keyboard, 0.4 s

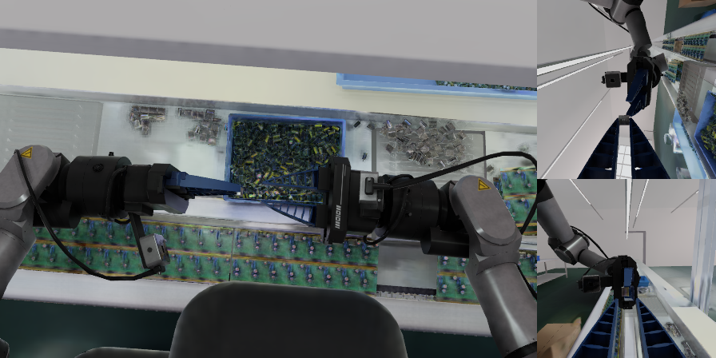R 3 914 163, -98 -16 7, 8 0 100, 21. L -49 910 169, 98 -17 -8, 17 99 -1, 12. Camera 1127, 0 98 20, 100 0 0

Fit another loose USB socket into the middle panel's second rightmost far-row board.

R> a9 r2 w1 L> d9 r1 x5
